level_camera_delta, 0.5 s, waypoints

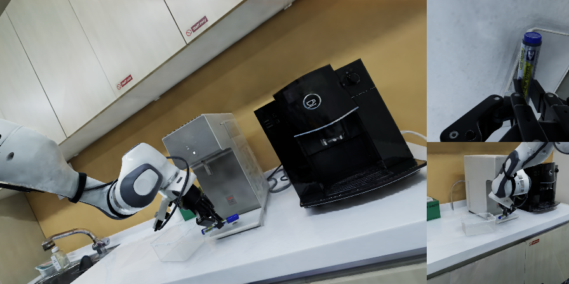R -89 213 665, 32 91 27, 12 -32 94, 18. Camera 273, 2 -3 100, 89 45 0

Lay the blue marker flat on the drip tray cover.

R511514524503530499482
